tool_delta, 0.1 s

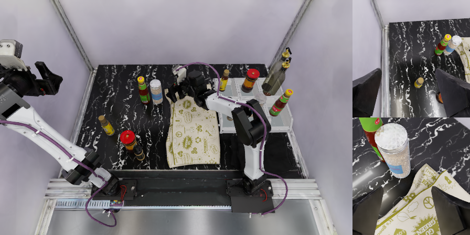R -27 805 648, -73 36 58, 63 1 78, 78. L -425 476 440, 9 30 95, 100 -1 -9, 86. Camera 951, -1 86 51, 100 1 0

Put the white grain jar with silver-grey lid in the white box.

R511486518508503496501
